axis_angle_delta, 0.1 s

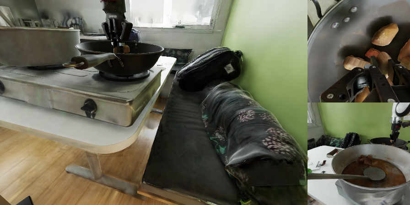R 576 -83 221, -1 -3 -100, 0 100 -3, 19. Camera 259 -478 287, 71 50 -50, 60 -80 5

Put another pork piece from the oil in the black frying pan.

position: 0.6 0.1 -1.2; rotation: 0.92 -0.12 0.36 1.7; gripper: 0.0
